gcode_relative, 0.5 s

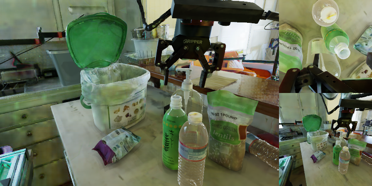R 539 -184 243, -5 12 -99, -88 45 10, 82. Camera 286 -507 368, 37 87 -34, 91 -41 -4

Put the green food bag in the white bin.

G91 G1 X27.9 Y-13.3 Z12.1 A0.5 B-2.3 C20.6 S80.1
